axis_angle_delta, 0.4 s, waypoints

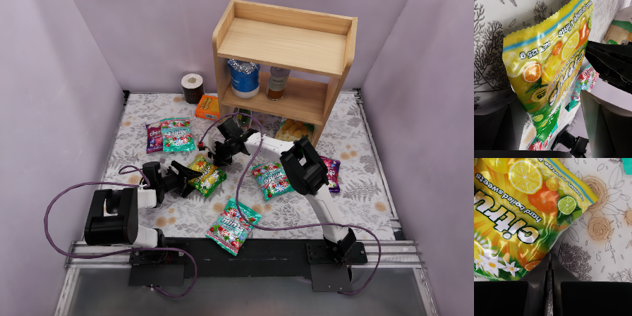R 350 123 19, -2 71 -71, 100 1 -1, 0. L 273 194 34, 62 -56 -55, 43 -34 84, 59. Camera -177 21 951, 51 1 -86, 0 -100 -2

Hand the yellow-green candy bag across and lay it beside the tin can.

right position: 0.1 -0.5 -0.2; rotation: -0.38 0.15 -0.91 1.3
left position: 0.5 0.3 -0.1; rotation: -0.49 -0.84 0.23 4.6; gripper: 0.0
